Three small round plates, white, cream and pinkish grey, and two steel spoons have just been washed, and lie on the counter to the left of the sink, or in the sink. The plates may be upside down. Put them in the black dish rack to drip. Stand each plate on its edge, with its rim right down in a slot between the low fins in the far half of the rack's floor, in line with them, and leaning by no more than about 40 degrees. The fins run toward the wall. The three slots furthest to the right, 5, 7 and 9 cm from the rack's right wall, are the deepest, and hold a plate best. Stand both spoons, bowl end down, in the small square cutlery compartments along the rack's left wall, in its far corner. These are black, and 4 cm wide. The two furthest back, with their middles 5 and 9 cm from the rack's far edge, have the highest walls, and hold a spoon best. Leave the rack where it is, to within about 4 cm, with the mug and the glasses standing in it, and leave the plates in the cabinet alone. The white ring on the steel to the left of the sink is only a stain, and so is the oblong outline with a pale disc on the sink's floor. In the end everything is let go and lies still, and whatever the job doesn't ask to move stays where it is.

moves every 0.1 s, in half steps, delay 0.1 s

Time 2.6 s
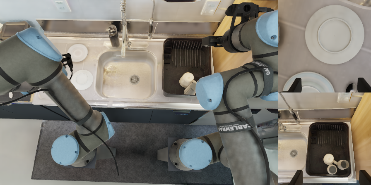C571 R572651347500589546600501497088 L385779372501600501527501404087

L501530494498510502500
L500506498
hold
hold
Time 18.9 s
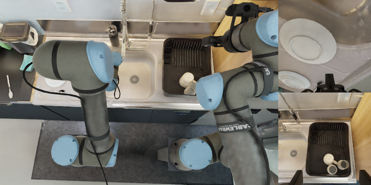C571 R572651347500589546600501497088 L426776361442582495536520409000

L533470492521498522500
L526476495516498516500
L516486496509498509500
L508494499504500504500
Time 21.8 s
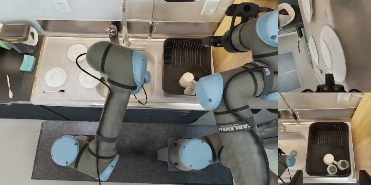C571 R572651347500589546600501497088 L437789370406532511529594480000

L513520511523502507500
L509516509519502506500
L507514507513502505500
L505508505508500503500
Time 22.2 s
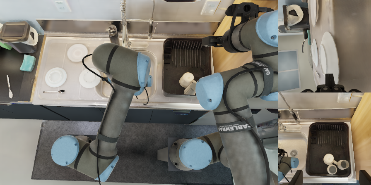C571 R572651347500589546600501497088 L439792372405525516524597493000

L502504504
hold
hold
hold
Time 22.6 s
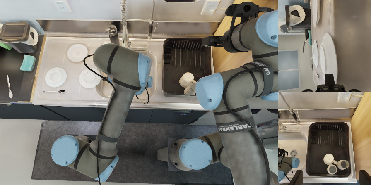C571 R572651347500589546600501497088 L439793372404524517523597496000

hold
L494506501500500500524
L488510501500500500524
L484512502500500500523
L486512502498500500511
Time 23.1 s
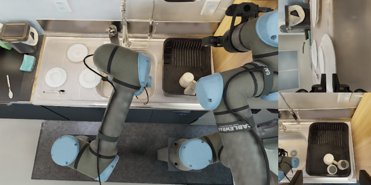C571 R572651347500589546600501497088 L438794373404524517524597496018

L488510501
L488510501
L488508503
L492506501
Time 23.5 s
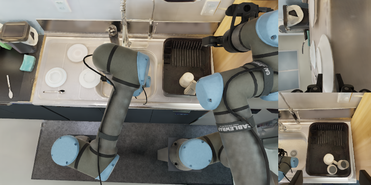C571 R572651347500589546600501497088 L436796373404524517523597496023

L492504499
L492502499
L490502499
L490502499
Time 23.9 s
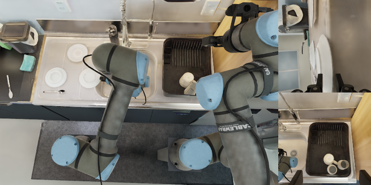C571 R572651347500589546600501497088 L435796373404524517523597496023

L492502499
L492502499
L494502499
L492502499
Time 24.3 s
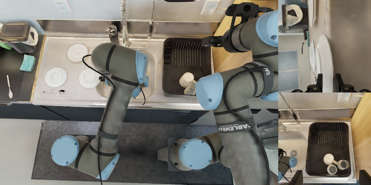C571 R572651347500589546600501497088 L433797374404524517523597496023

L494502499
L494502499
L494502499
L492502501
